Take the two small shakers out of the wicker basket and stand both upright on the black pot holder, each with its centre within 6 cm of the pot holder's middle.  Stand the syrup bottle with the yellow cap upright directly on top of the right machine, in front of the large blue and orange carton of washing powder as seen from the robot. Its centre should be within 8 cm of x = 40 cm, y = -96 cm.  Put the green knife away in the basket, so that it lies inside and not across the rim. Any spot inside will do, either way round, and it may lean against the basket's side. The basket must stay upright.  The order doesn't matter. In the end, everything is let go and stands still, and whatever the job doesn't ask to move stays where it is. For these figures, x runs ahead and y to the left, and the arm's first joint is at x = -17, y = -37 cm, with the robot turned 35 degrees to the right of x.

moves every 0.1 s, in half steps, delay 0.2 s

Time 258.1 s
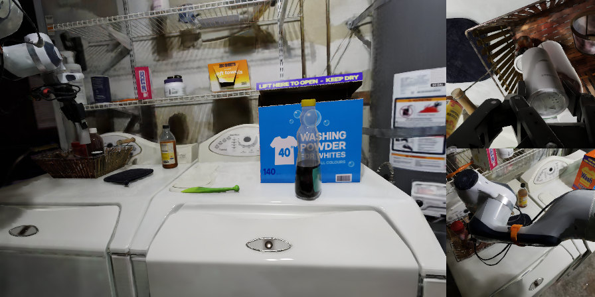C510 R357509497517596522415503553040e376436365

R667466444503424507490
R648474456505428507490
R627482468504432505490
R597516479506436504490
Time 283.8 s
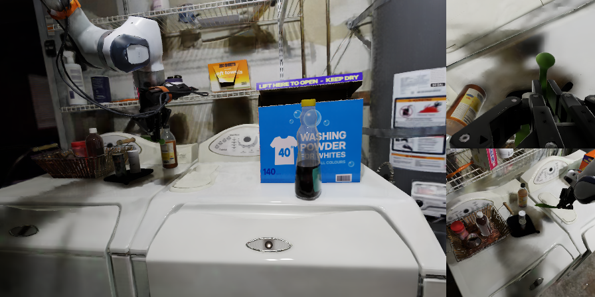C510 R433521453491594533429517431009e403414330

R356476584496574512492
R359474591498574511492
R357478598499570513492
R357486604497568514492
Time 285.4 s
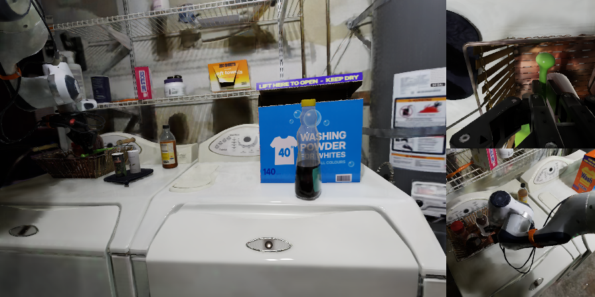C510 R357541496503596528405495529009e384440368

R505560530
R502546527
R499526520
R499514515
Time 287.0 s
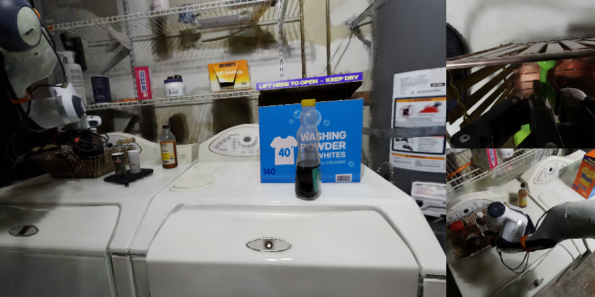C510 R357553501506596529405496532008e381449375

R500500496
R500500496
R500500496
R500500496
R500500496
R500500496
R500500496
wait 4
R501500497500500500516
R501502497500500500516
R501500497500500500516
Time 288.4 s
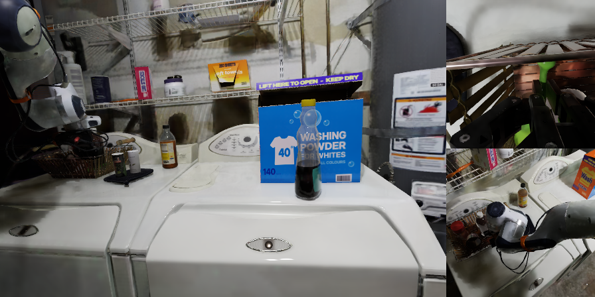C510 R357553500506596529405497532009e381449375

R499496503503500501507
R498480501
R496464500
R495430493
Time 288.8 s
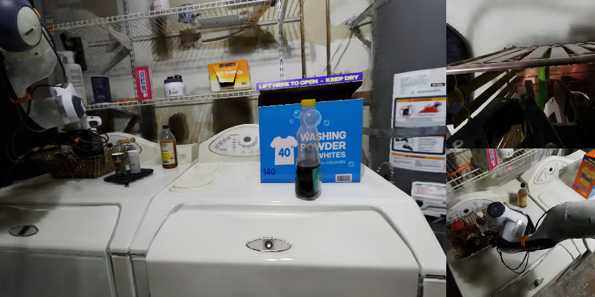C510 R358554500507596528405497532025e381449374

R493402486
R492380478
R491366471
R491368454
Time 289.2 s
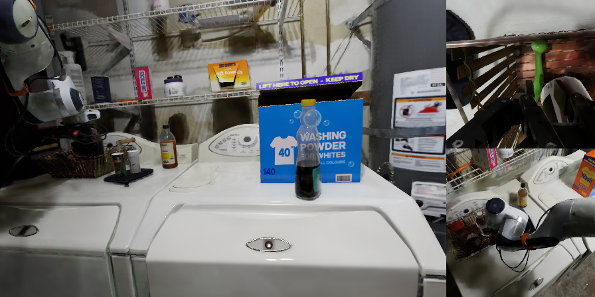C510 R358543500508595530405498532025e381444371

R494376438498498505500
R498394420496496506500
R500408408495496504500
R502428408497496503500
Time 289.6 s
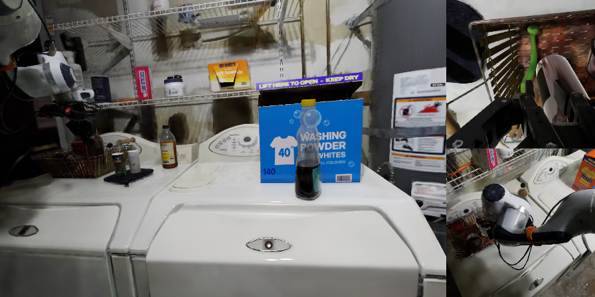C510 R357523495508595530406497534025e382433363

R502442414497496503500
R499460430497496503500
R499474445498496505500
R497486465498496505500
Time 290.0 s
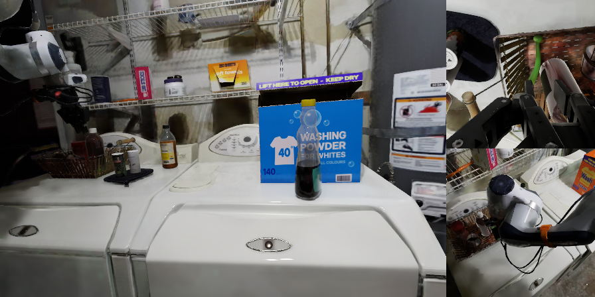C510 R359513484508595529406498534025e382424353

R494494479500496504500
R492496490500496506500
R489498498500494506500
R488496502500496506500
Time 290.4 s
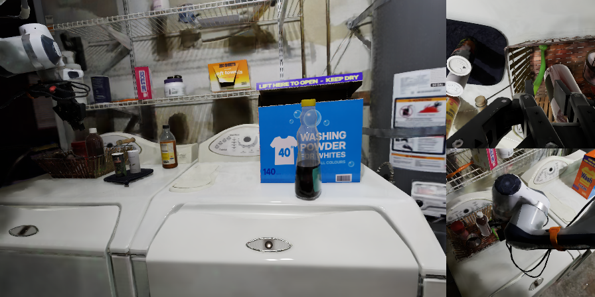C510 R360512479509596528406499534025e382420349

R489496504500496506500
R491496505502496506500
R493496505
R496496506
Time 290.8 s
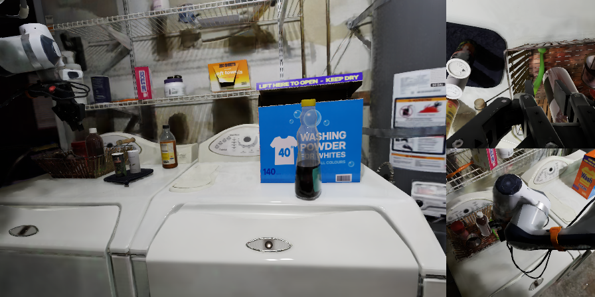C510 R359512479507596527405498533025e382420348

R498498505
hold
hold
hold
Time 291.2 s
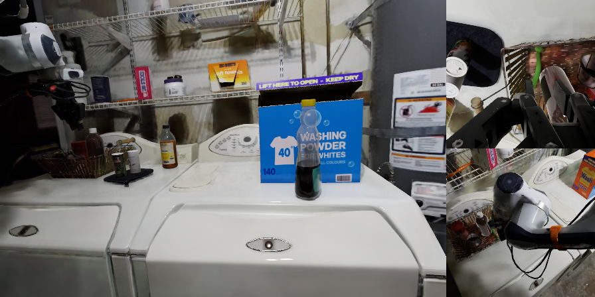C510 R358511480506596529405496532025e382420348

hold
hold
hold
hold
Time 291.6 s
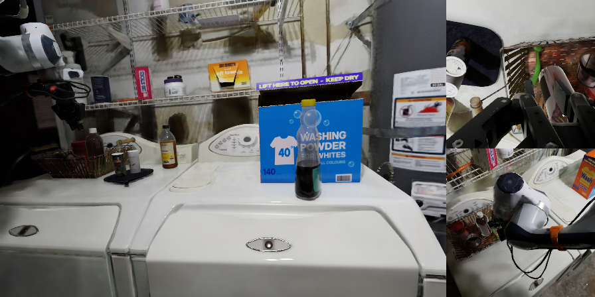C510 R358511480506596529405496531025e382420348

hold
hold
hold
hold
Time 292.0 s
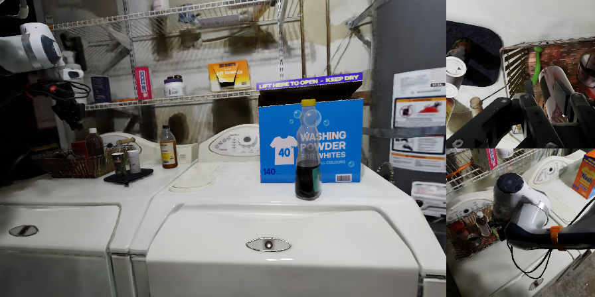C510 R358511480506596529405496531025e382420348

hold
hold
hold
